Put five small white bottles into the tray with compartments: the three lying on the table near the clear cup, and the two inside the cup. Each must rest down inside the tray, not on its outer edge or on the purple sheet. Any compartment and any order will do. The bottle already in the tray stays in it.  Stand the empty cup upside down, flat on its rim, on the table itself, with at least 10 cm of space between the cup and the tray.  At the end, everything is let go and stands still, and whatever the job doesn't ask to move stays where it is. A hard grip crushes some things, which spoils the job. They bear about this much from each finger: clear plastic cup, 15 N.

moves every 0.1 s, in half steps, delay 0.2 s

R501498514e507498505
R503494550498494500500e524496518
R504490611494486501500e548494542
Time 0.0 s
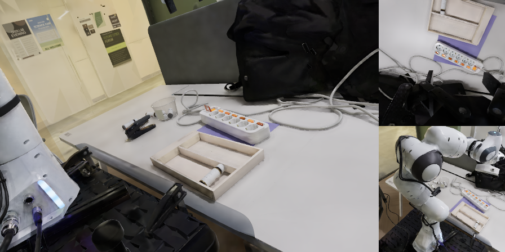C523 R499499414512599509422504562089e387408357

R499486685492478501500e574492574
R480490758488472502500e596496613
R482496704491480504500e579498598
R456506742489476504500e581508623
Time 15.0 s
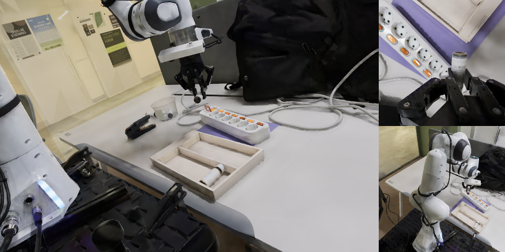C523 R493565449498600496403499526024e426421397

R545492356509470496490e497480438
R536492363509472496490e494480442
R528492373509472496490e490482447
R520492385507474495490e489484451
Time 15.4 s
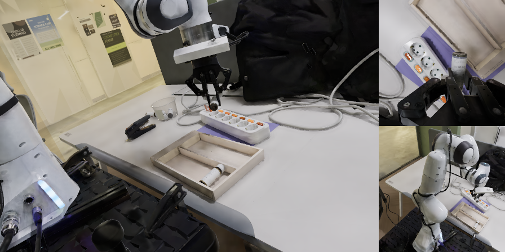C523 R501565423498600497401498512024e428418387

R516492398507476495490e488486457
R512492410507478495490e487488464
R509492427507480495490e486488470
R508490444507484495490e487490476
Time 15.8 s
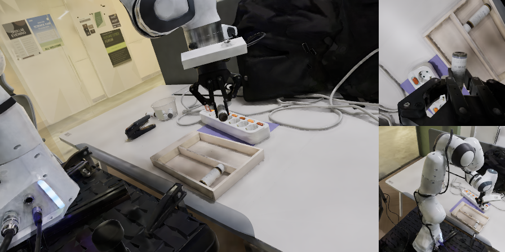C523 R502565403497600498400497501024e427416380

R509492462507488493490e489492482
R511492480505490493490e492494487
R511492496505494493490e493496493
R513492506505494493490
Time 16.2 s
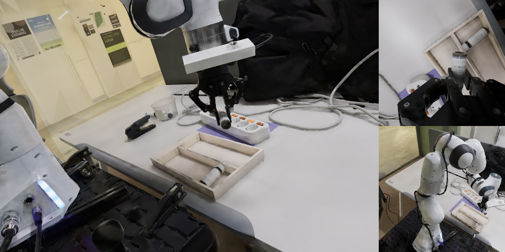C523 R502565394497600498400497495024e426415377

R514492510505496493490
R516492509505496493490
R516492509505496493490
R516494509505496493490
R512494508505498495490
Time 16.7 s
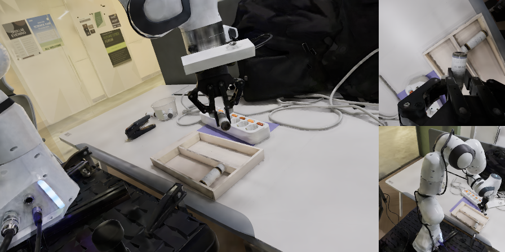C523 R502565394498600498400498494024e425415377

R507496505
R505498503
hold
hold
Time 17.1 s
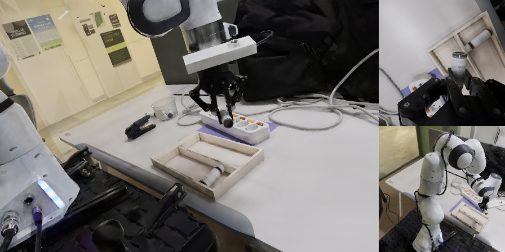C523 R503564395500600500400500493024e425415376

hold
hold
R500526500
R502552500
R504580499
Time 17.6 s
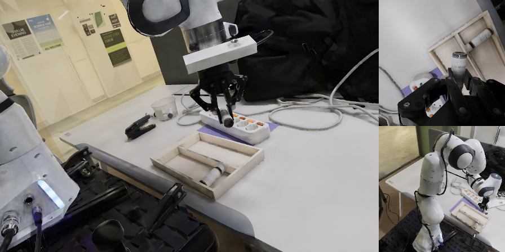C523 R503564395500600501400500493024e426415377

R506604499
R508614499
R510616500
R515614503
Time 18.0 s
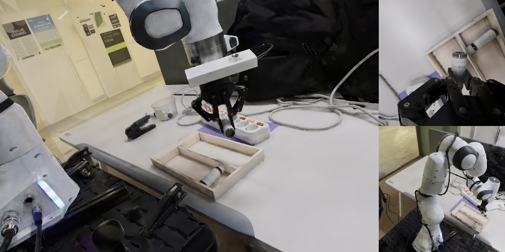C523 R502574394501600501400501493024e433419378

R517604505
R517594505
R517568505
R517546505
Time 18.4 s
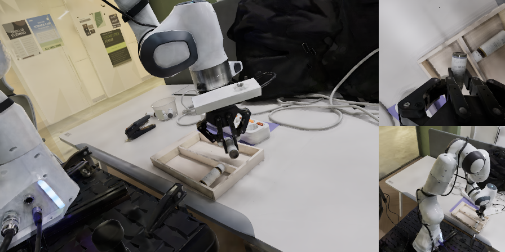C523 R502587394500600501400500493024e443426380

R515528503
R513516504
R511514504
R511514502
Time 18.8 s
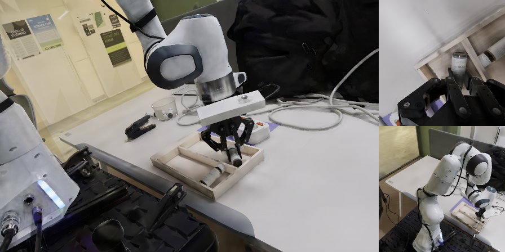C523 R503591394500600501400500494024e447430381

R509514503498500502514
R504512501498500502507
R502508500498500502507
hold
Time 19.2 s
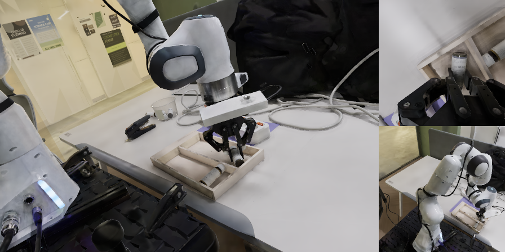C523 R504593395500600501400500493030e448431381

hold
R496498499
R496496499
R496496499
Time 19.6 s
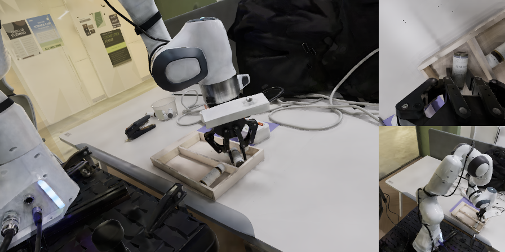C523 R504593395500600501400500493030e449432381

R498496498
R499496496
R499468496
R500440498
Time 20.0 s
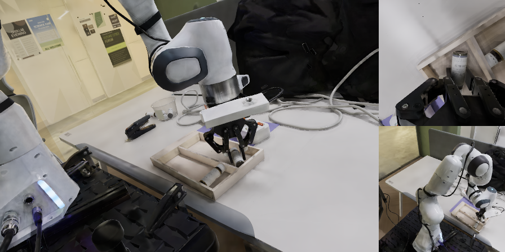C523 R504594395499600500400499493030e448431382

R500404498500500498519
R496376499500500498519
R489374498500502498517
R483382495500502498508
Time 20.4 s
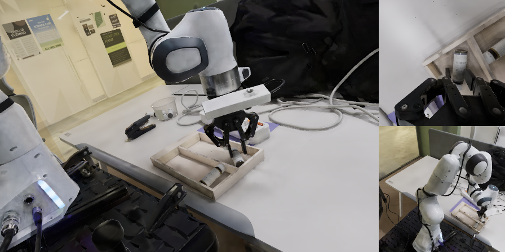C523 R506585395499600500400499493042e443427381

R479420494
R478454492
R479482494
R482496493
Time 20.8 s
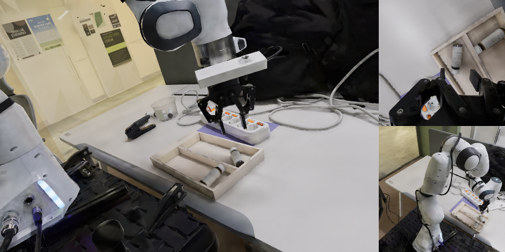C523 R506571395500600500400500493050e433419379

R487498494
R489498496
R493496497
R496494499
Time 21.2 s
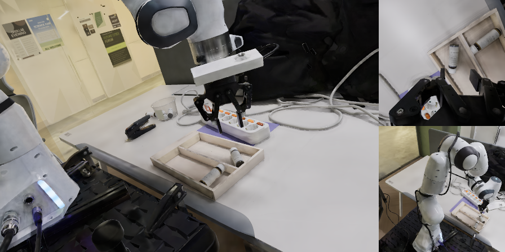C523 R504571395499600500400499493050e431418378

R500496498
hold
hold
hold
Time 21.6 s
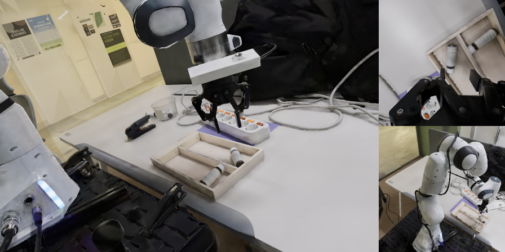C523 R503570395499600500400499494050e431418378

R504502499
hold
hold
R504502511500498500500e505502503
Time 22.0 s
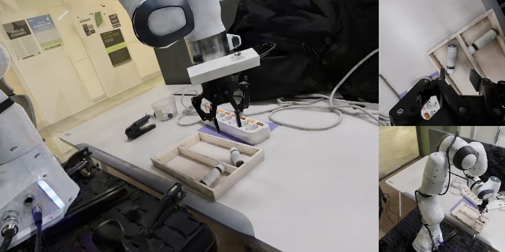C523 R504570395500600500400500494050e430417378

R509500541500492500500e508506513
R516500589500484502500e514512530
R522498646502474502500e519520551
R521500704500466502500e524530575
R505504753501460504500e526542597
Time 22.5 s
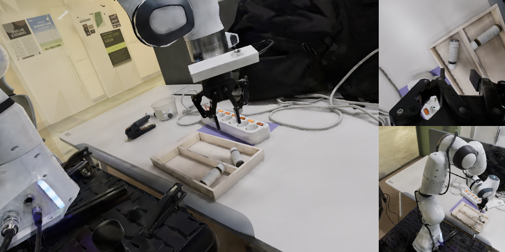C523 R505569403502600500401502487050e430418382

R480506794499454506500e523550614
R482512717497466507500e522544589
R459514731497464507500e514550597
R428514751497458507500e502556609
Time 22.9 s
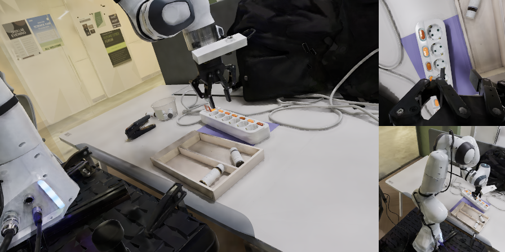C523 R502566442503600502406503466050e429421394

R440514694497468507500e502548587
R399514728495462507500e486556602
R357514745495458505500e469562611
R390514689495468505500e477552587
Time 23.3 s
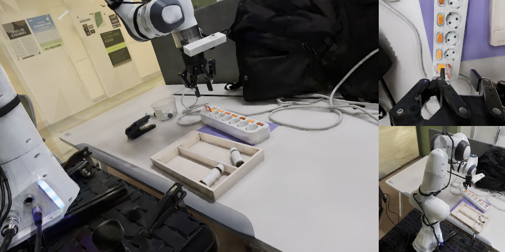C523 R490566475502600502414503449050e426426407

R350514702495464505500e460558595
R323514699495460505500e448562595
R289512703494458503500e434568597
R340514647494470503500e450556574
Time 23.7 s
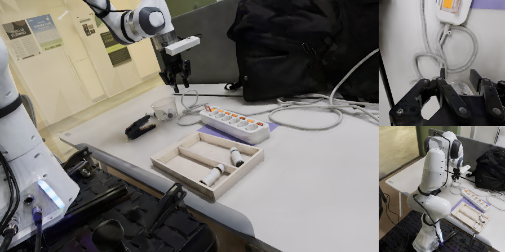C523 R466565506501600502426502432050e419432419

R340516627494472503500e449556566
R358516601494474503500e455552557
R368514589494476503500e458550550
R396516566494482503500e467544541
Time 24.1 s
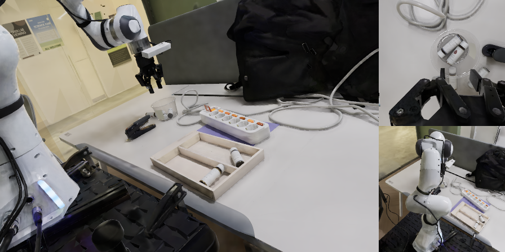C523 R437564528501600502439502421050e409437428

R440516539494490503500e483534530
R481518520494496503500
R505516507494500503500
R509516504494500503500
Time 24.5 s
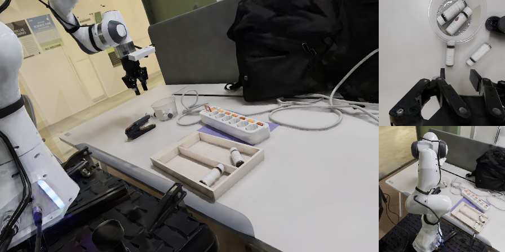C523 R423564536501600502446502416050e404440432

R505514503494500503500
R500514502494498503500
R499514504
R499510504
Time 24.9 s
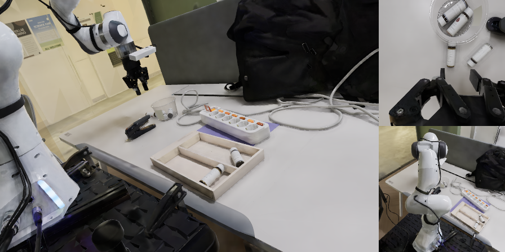C523 R424565536501600501445501416050e404441433

R498506502
hold
R496498501
R496496499
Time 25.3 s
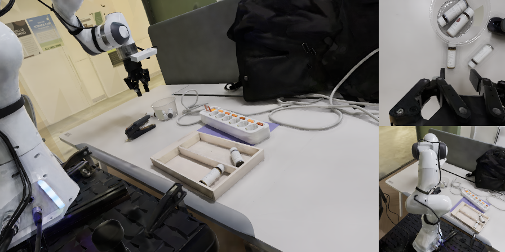C523 R425566536501600500445500417050e405443434

R496496499
R497498496
R497498496
R497498496
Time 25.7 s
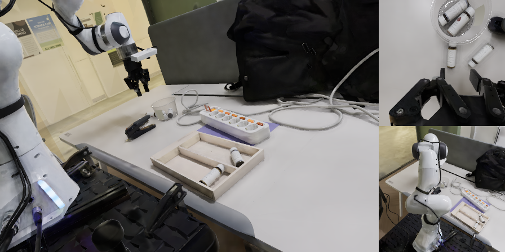C523 R424566536500600500446500416050e405443434

R497498496
R499498496
hold
hold
R499498496
R499498496
R499498496
R499498496
R499498496
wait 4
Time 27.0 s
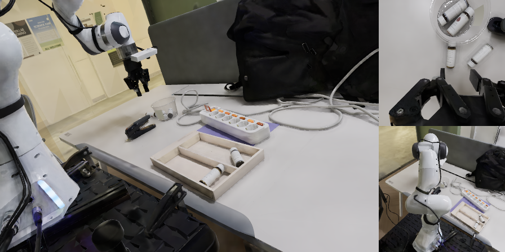C523 R424566536500600500446500416050e405443434

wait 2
R500522502
R500544502
R501572504
R502596510
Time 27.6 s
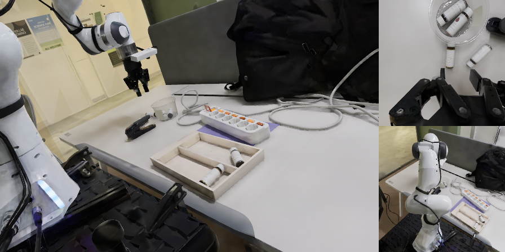C523 R424567535500600499446499416050e405443434

R502602514
R503608516
R504608520
R505590526
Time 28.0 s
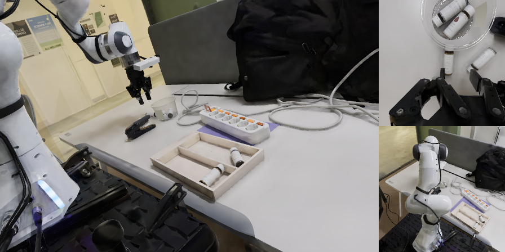C523 R424579533499600498446498416050e406448437

R505580528
R505572530
R505552530
R503536528
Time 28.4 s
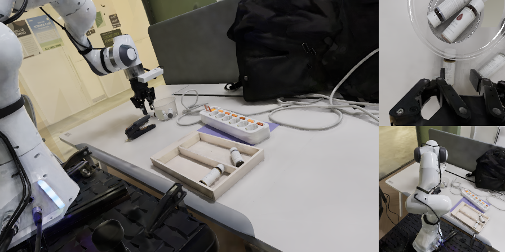C523 R424590532499600498446498416050e406454440

R503524528
R503516526
R502514524
R502516522
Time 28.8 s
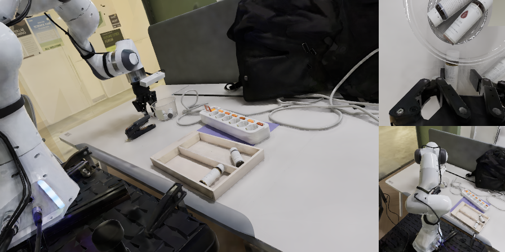C523 R424593533499600498446498416050e407457441

R501516518
R500514512
R499508508502502500460
R499502504500502500460
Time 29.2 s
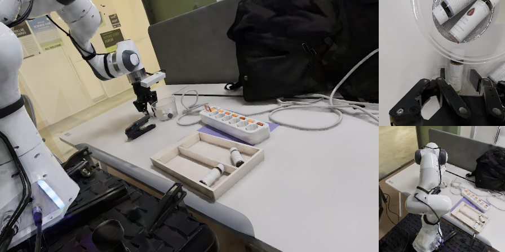C523 R425595535500600500446499416050e407459442

R498498500500502500460
R498496498500500500462
R499496496500500500472
R499496494498500500477
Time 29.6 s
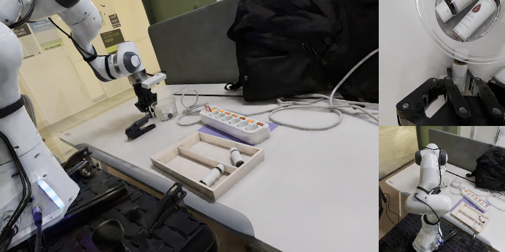C523 R425595537499600500446500416024e407460443

R501496494498500500477
R501496494498500500477
R501496494
R501496494
R501496494
R501496494
R501496494
R501496496
R501460496
R501426496
R502382498
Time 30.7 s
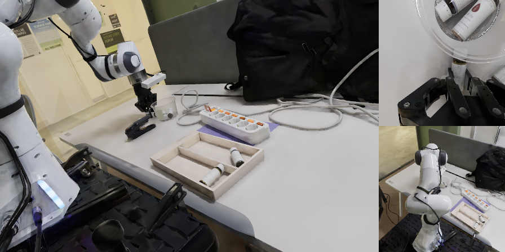C523 R424595536499600500446499416024e407458442

R499352494
R498352488
R497364484
R499414482
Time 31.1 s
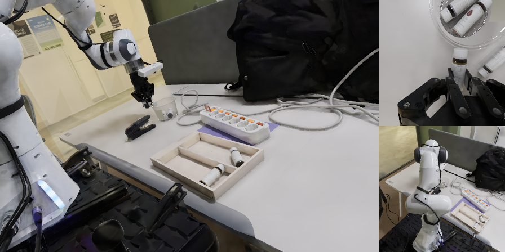C523 R425577538499600500446499416024e406451438

R499458482
R499492484
R500506488
R501506492
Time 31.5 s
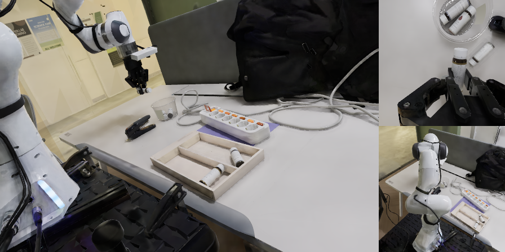C523 R424565537499600499446499416024e405443434

R501502496
hold
hold
R501498504
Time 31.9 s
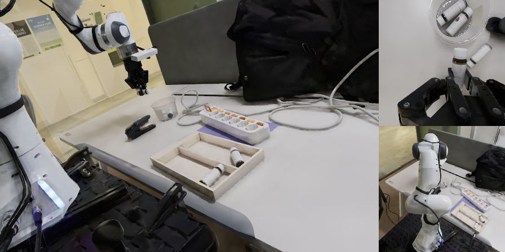C523 R424566536499600498446498416024e405443434

R501498504
hold
hold
hold
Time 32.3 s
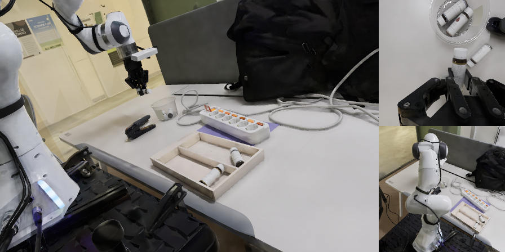C523 R425566536499600499446499416024e405443434

R515500493502504500490e505496495
R559502469500512500490e522486486
R621504427500522500490e545472467
R687504377500536500490e569456445
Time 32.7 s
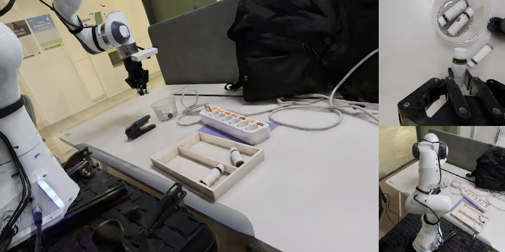C523 R426566535499600500445500417024e407442432

R736504319500546500490e587440419
R674500351500536500490e563450434
R671498312500540500490e560442416
R663498269500546500490e553436399
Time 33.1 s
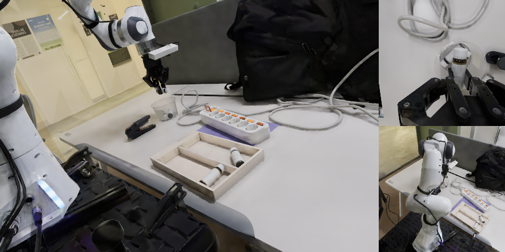C523 R459568515500600500429500430024e417437425

R614498319500536502490e536448418
R619498269500544502490e534442398
R606496235502550500490e526438384
R568496294502538500490e512450410
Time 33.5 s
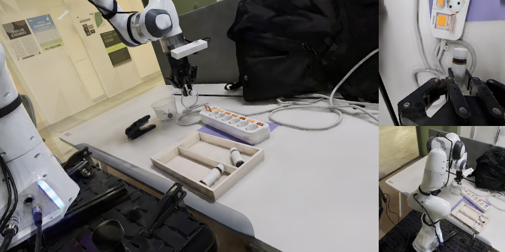C523 R482569484499600500415499447024e426430412

R555496264502542500490e504448398
R529494259502544500490e491448396
R512496242502548500490e482448391
R494494255500546500490e476452399
